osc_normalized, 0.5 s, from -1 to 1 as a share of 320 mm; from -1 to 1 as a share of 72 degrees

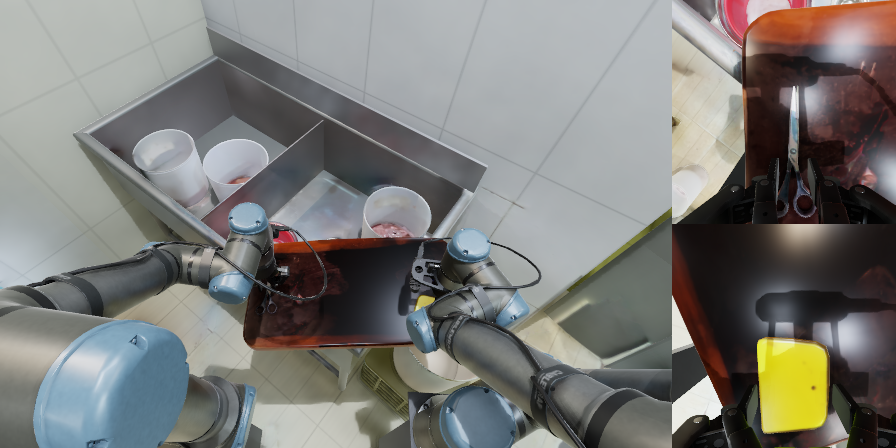R 290 -305 25, -1 0 -100, 98 -20 -1, 73. L 315 147 33, 0 0 -100, 10 -100 0, 31. Camera -85 -48 939, 56 2 -83, 6 -100 2

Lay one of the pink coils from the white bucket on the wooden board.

[0.377, 0.046, 0.129, -0.057, 0.033, -0.148, -0.66, -0.008, 0.162, 0.316, -0.001, -0.001, 0.000, -1.00]
